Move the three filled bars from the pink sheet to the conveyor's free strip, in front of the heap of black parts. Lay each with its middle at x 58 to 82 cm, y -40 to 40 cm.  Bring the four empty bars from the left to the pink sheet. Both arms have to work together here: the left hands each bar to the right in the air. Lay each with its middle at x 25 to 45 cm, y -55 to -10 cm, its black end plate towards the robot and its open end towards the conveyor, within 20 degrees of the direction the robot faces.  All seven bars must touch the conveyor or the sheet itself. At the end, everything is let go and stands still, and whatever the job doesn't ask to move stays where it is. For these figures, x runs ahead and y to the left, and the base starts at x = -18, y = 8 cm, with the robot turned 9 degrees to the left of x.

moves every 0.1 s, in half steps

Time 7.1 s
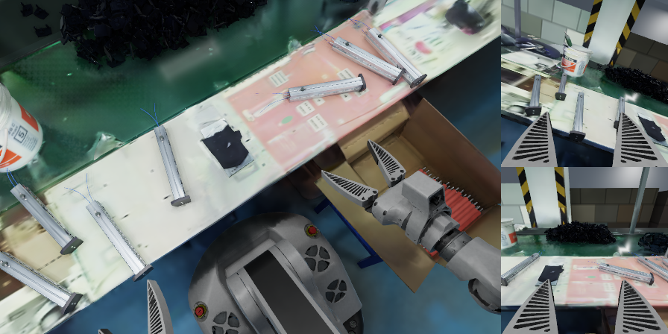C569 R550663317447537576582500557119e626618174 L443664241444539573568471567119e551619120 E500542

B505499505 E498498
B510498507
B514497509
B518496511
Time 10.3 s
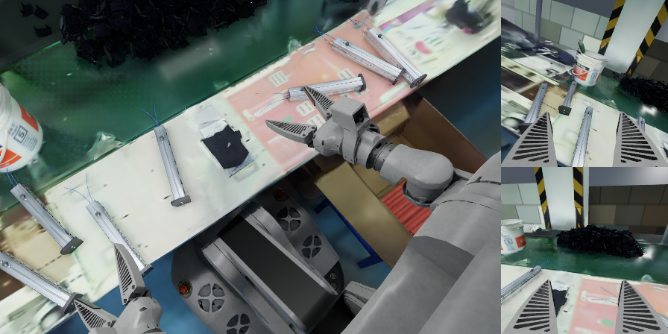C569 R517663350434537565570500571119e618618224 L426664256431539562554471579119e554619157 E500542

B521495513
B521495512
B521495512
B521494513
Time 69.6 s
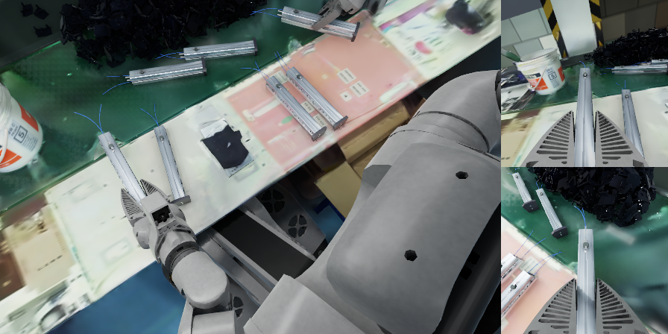C569 R545688439452587513530503595034e614599352 L432678303438543565578525558038e487643164 E500542

R421494523503476500490e440498546 L500486538499504511490
R414480530505478503490 L503486539499504511490
R413484529505478503490 L501486540497504513490
R400472539507476505490e430542551 L500486538497504512490
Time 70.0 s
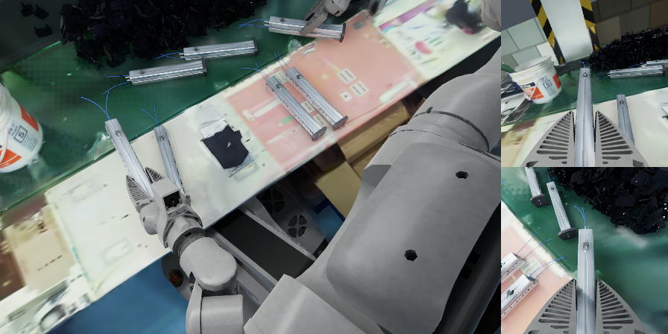C569 R536692439453588505518504598034e605603358 L434676311437540567578531555038e483647171 E500542

R376460550509472508490e405560558 L500486538499504511490
R363462553508468509490e376574563 L500486538499504511490
R374460547508472509490e387562554 L499490524499502508490
R352470542505468509490e360564559 L497488525499502508490
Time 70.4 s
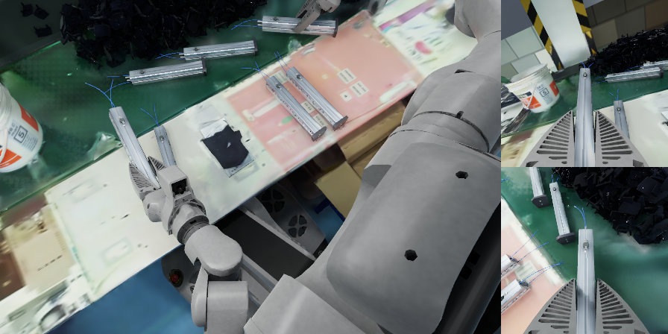C569 R531694443453588502510503599034e597610363 L435675317437537568577536552038e479651177 E500542

R364464535505472509490e379542551 L498494517
R357470535505470509490e364534550 L499490524498502507490
R367486535508472509490e360526543 L502490532498504510490
R383504533506476508490e363518533 L503486539499504511490
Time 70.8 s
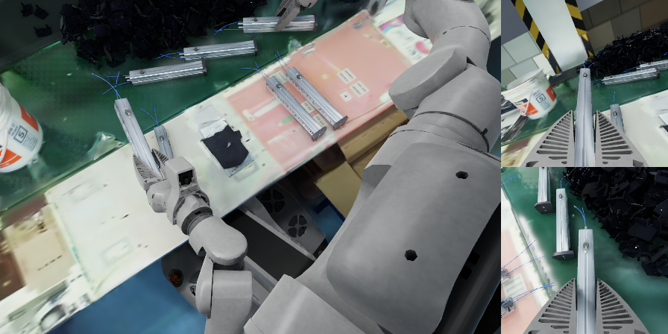C569 R514697447452588495494502600034e578618369 L437674322437535569577540550038e477653183 E500542

R421524517503486507490 L502486537499504511490
R460538514503496507490 L503486539499504511490
R488544507 L503486539499504511490
R496540501 L501486540499504511490
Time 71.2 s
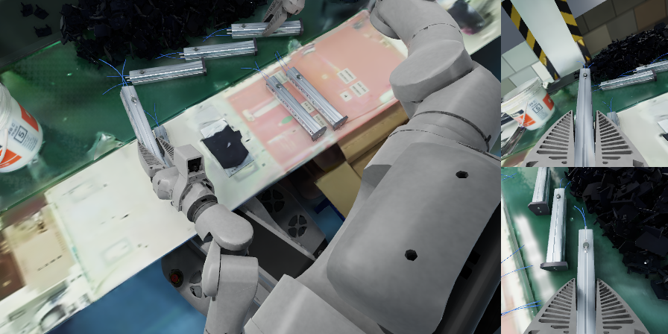C569 R507705448449586494491501600034e564620371 L439672329437532571576545547038e474655190 E500542

R494516502500498500520 L501484540499504511490
R496504501500498500520 L504484540499504511490
R494470502501498502519e529486505 L504484540499504511490
R501448502502500499505e553480506 L503486539500504513490
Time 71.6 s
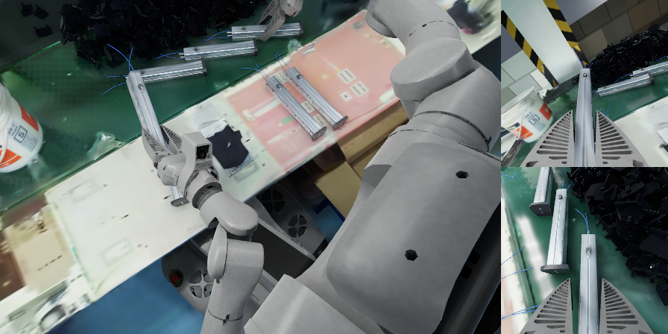C569 R505703448449586493489501599051e564619371 L440671337437529572574551544038e471657198 E500542

R506428508502504499500 L501484540498504514490
R506434498497504500500 L504484540499504511490
R495442481491512505500 L503484542499504511490
R482442474489522512500e569476493 L504486540499504511490
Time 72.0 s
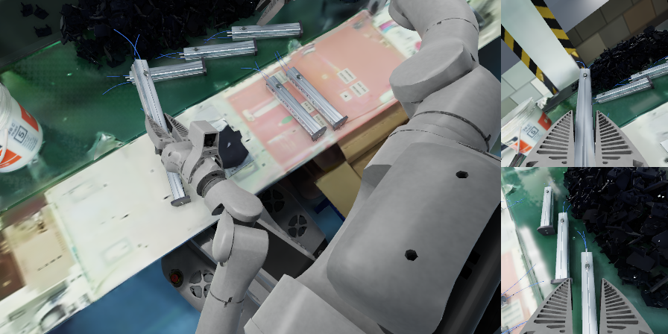C569 R502688446444583494496505600051e574615371 L442669344438525574572557541037e469657206 E500542

R484458464485526510511e575476488 L506486539499504511490
R487468462482528509511 L507486541499504511490
R479468461482528512507 L507486541499506511490
R482478455482528512500 L505486542499506511490
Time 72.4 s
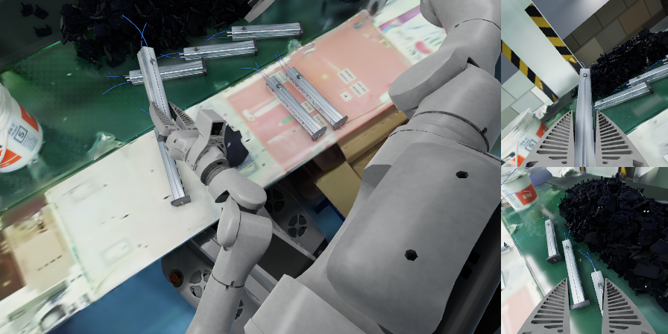C569 R494677439433574496514518597061e586611369 L444667352439522576569562538037e467657213 E500542

R484486454480530511500 L505486542497504512490e498500540
R487492452479530509500e544506472 L507486541496504511490e501500540
R486496450479528509500e533532468 L510488541498504510490
R484512438473530511500 L507488541499506511490
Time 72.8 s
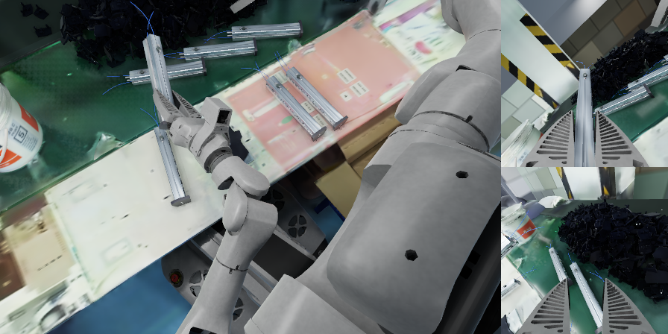C569 R486667433424565504531531590061e594611364 L446665359439520577566567534037e466657221 E500542

R486524432472528510500 L508486542499506511490
R480508439476528512500 L508484542499504511490
R472494443477528513500e498586453 L508484542499504511490
R469490445478528515500e493588449 L507486541499506511490
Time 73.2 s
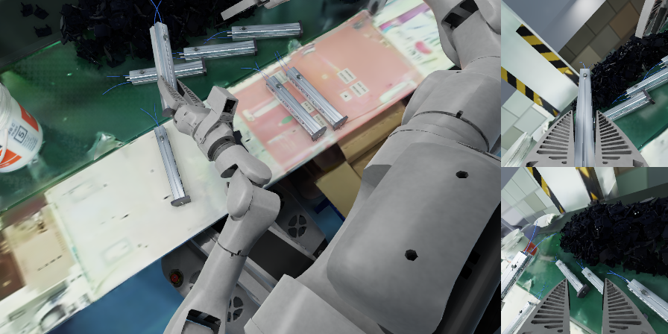C569 R481665423420559511545548575061e597624356 L448664367441517579562572531037e465655228 E500542

R463478448479528519500 L507486541499506511490
R463474453481528518500 L507484541499504511490e502492534
R464478452480528516500 L511484542499504511490e505492535
R461470457481530518500e504552441 L514486543499506508490
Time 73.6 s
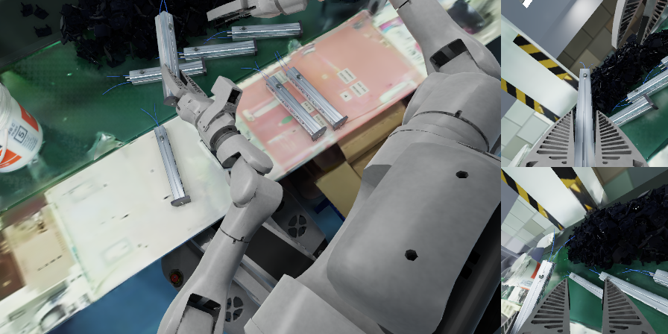C569 R473658413416551520552563558061e595638345 L449662374442514580558576528037e464653234 E500542

R460468460481532521500e504548435 L511484542499506508490
R464472462481530518500 L510482541499506511490
R479486473488518510500 L507488528499504508490
R480484478490516510500 L503488523501502507490
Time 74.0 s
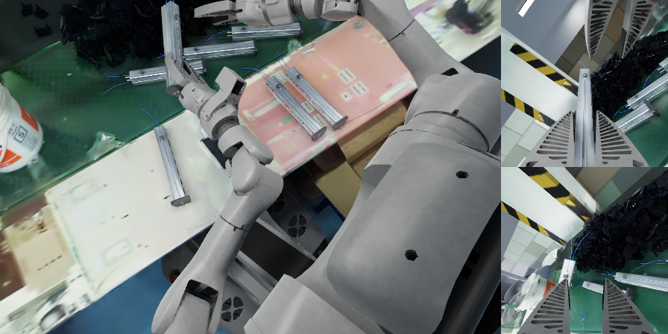C569 R467653407415545530553574542061e595646335 L451661380444513582555580526037e463651240 E500542

R480484478489518512500 L506488523501504507490e507498515
R477482475489516512500 L507488525501504507490
R485488484491512507500 L505494519
R487490487492510506500 L504496515
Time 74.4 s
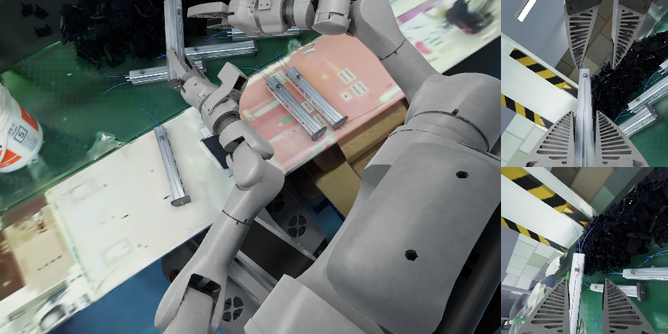C569 R463650403416542535552579531061e593650329 L452660383444511582553581525037e464651242 E500542

R488490489494510505500 L504492512500502503490
R488490492497508505500e504502492 L503494510
R491490495497506505500e510496497 L502494509499502506490
R493496495497506502500 L502496509
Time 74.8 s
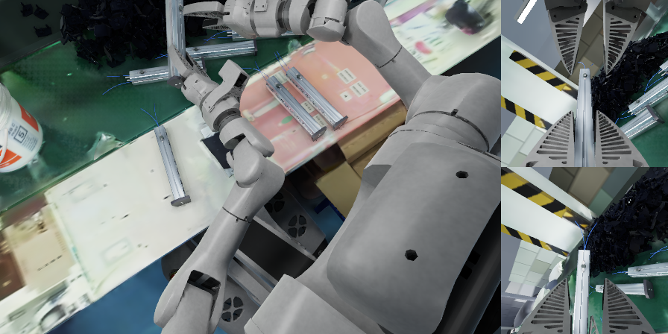C569 R461648401416540538551582526061e593651327 L452659385445510583552582524037e464650243 E500542

R494496492497506502500 L502496509e508502501
R492494493497506502500 L502494509e510504500
R493496495497506502500e508496501 L505498506
R497496500e512492506 L504500505
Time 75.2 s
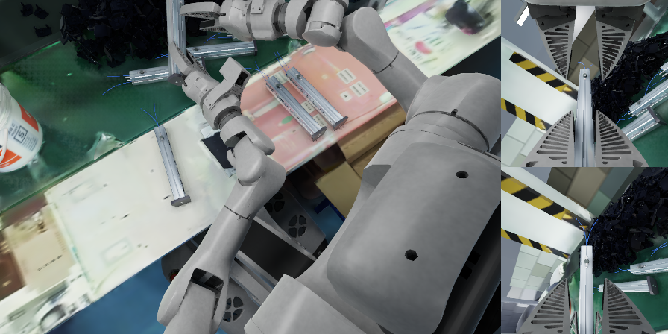C569 R460647400417539540550583523061e593651326 L453659386445510583551583524037e465650244 E500542

hold
hold
hold
hold
hold
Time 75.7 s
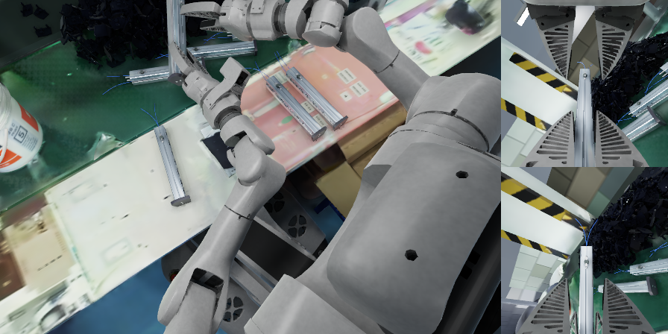C569 R460647400417539540551583523061e594651326 L453659386445510583551583524037e465650244 E500542

hold
R482508507499498498500
R466516515497496500500
R456514525
R453514525500498500500
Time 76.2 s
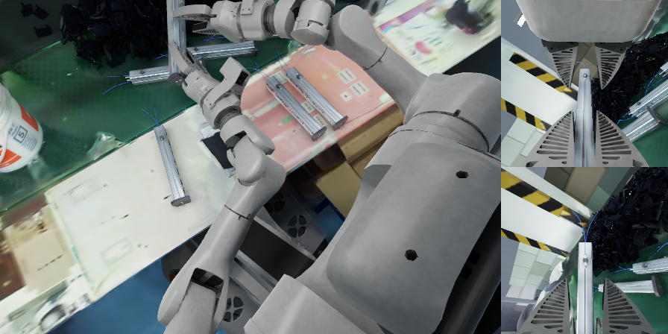C569 R453651402417541537551583522061e590651330 L453659386445510583551583524037e465650244 E500542

R459510525e479490537
R467506526e485490532
R482502519
R492498512
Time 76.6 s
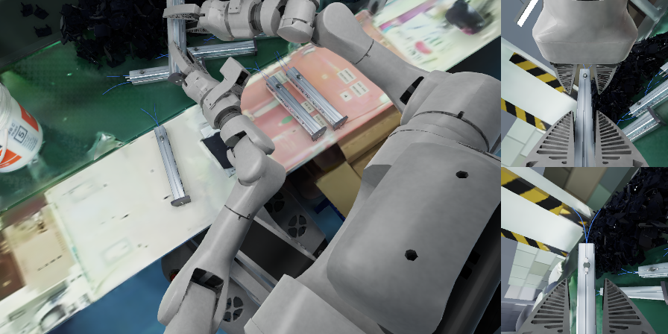C569 R448653405417541537551583522061e587650335 L453659386445510583551583524037e465650244 E500542

R498498507500500500460
R499498506500500500460 Le507506492
R500498503500500500460 Le507506492
R498498501500500500468
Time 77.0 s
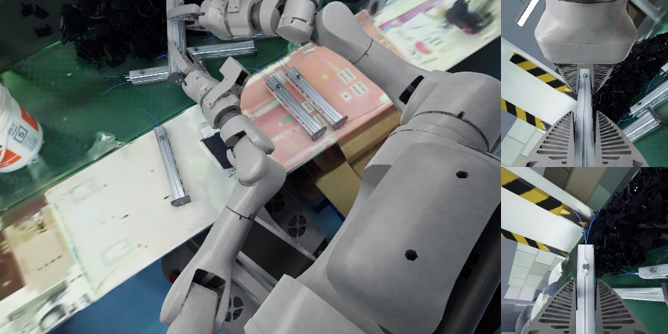C569 R448653405417541537551583522033e587650335 L452658387445510583551583524037e466651244 E500542

R498498501500500500468
R498498501500500500468
L500502500500502500528
L500502500500502500528
L500502500498500501526
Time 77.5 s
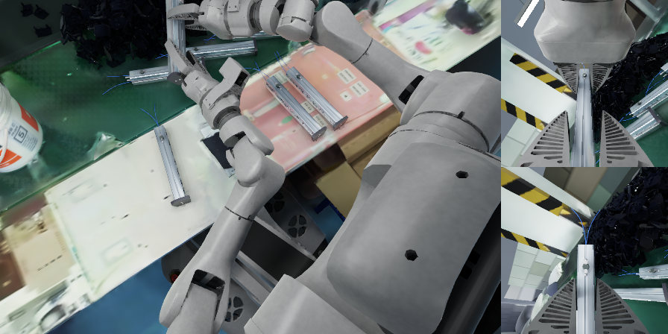C569 R447653406417541537551583522033e586650335 L452659387446509583551583524060e466651243 E500542

L502500499500500500506
hold
hold
hold
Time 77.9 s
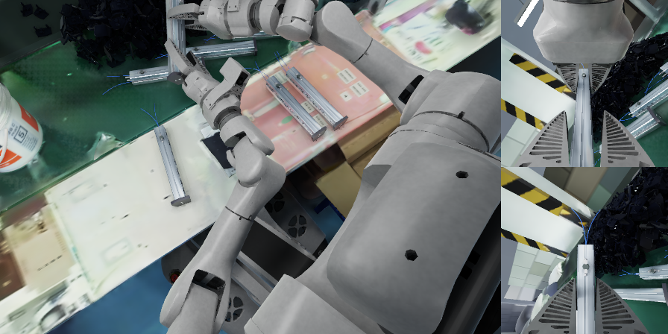C569 R447653406417541537551583522033e586650335 L453659386446509583551583524063e466651243 E500542

L520490489
L540482476
L552480466
Re511492507 L552478463
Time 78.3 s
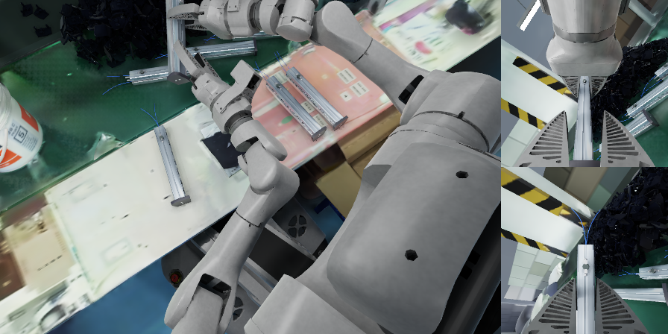C569 R447653406417541537551583522033e587650335 L460655382446509584550583524063e469652242 E500542

R516504520502502499490e522488508 L544490452499498493500e542522476
R532508541504504499490 L535500441500496490500e547528460
R544516549 L526520433499496486500
R549522545505502496490 L515528432499496483500
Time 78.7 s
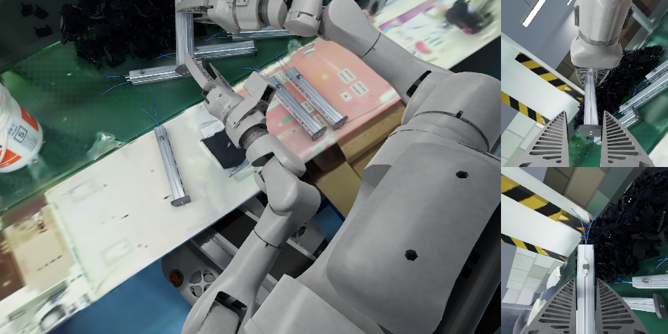C569 R453654413417540540551583523033e591647336 L467654371445512583556579525063e476657235 E500542

R553524544505502493490 L501532430499494483500
R554524542505500493490 L495534430501492482500e547524421
R555524540504500492490 L494538428501494482500e551522413
R557526536504500489490 L503542431500496477500
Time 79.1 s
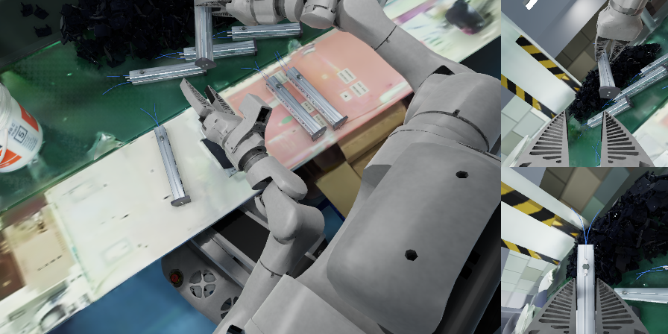C569 R464657423420542542555580525033e596644337 L465660358443518580564571529063e483661220 E500542

R559524529504498489490 L499540432500496477500
R561526525504498489490 L496538434500496477500
R562528520504498486490 L493538434500496477500e542498415
R565528517505496483490 L492536435501494476500e547494414
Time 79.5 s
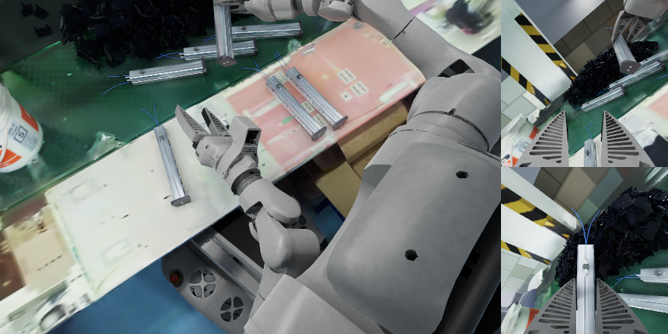C569 R476661428423547543561574528033e601640338 L463666345444527578573560532063e489661205 E500542

R567526513505494483490 L497540436500496472500
R569528509503494482490 L497540436500496472500
R568530502502494480490 L492536435502496473500
R567528497502492480490 L493538437500498472500
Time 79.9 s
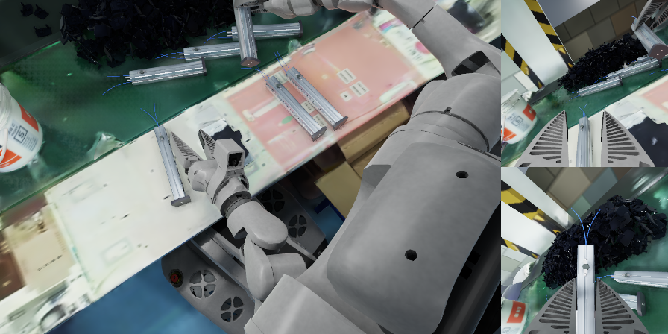C569 R490666431427555542568566532033e607635338 L460672332447536577582545535063e495658190 E500542

R568530492504492479490 L491538438501498469500
R570530488504492479490 L493538439501498469500e537466424
R569528483502490478490 L492538439501496469500
R568528479501490476490 L495540440502496468500
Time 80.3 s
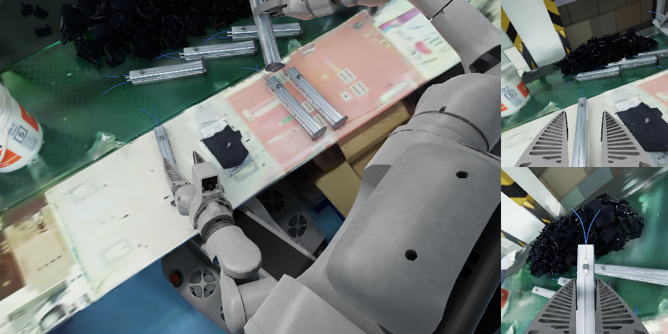C569 R503670429434564539575555538033e612630338 L456679320454546576589527538063e500651176 E500542

R568528479501490476490 L492538442502498468500
R568528476501490476490 L492536442502498468500
R567526472501490476490 L489534445502496468500
R566526470502490473490 L490534446502496468500
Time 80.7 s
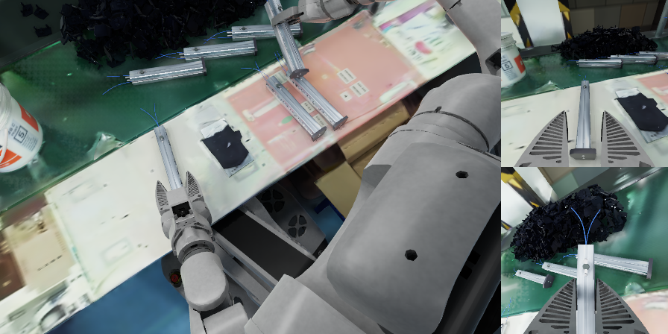C569 R517675425442573536580542543033e616626338 L452686309463554576592506540063e507644166 E500542

R562526466502488473490 L495520468502498480500
R561524464500488474490 L504508489499498493500
R561522461500488474490 L506502501
R560522460501488476490
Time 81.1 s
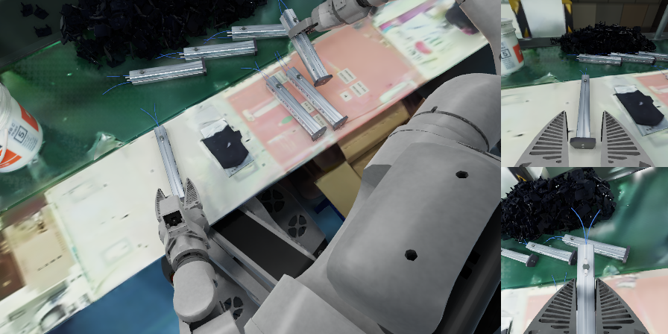C569 R529679418453582533583527549033e619621337 L453688306467556576592500540063e509643165 E500542

R559522458501488476490e532456492
R562524458500488474490e535446493
R562532456499488473490
R559532458498488476490
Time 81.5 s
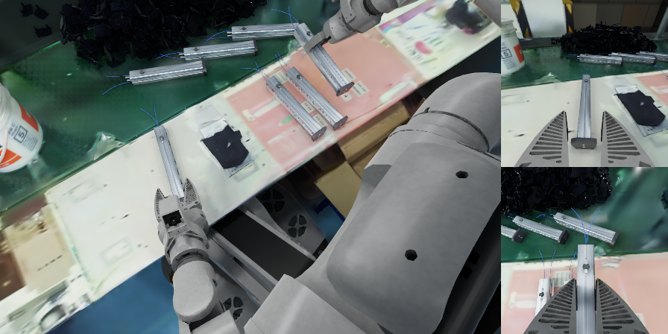C569 R541683411465589530582513556033e625614335 L453688306466556576591501540063e509643165 E500542

R536518474499492486490
R529518479500494487490e519464495
R531522481502494486490e522456495
R531528475499494486490
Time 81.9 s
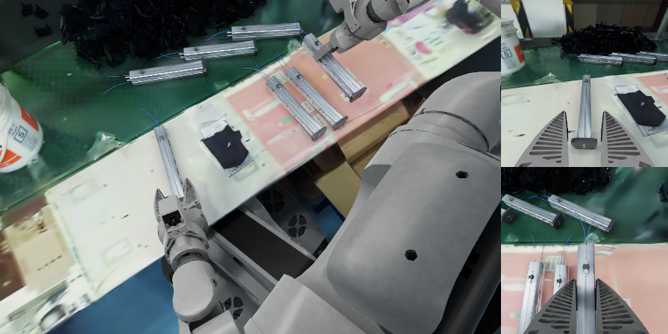C569 R548687406472592529580506559033e627609334 L452688306466556576591501541063e509643165 E500542

R520518484498496491490
R511516494
R506518495502498496490e509480498
R504520492e510474500
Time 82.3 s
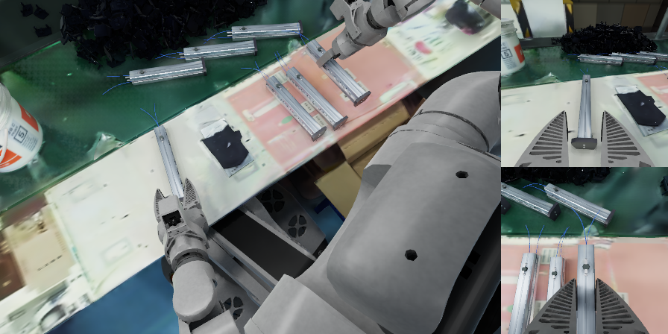C569 R550691405475592529580503560033e629607333 L452688306466556576591501541063e509643165 E500542

R505518493
R503514495500498497490
R500512497
R500512497
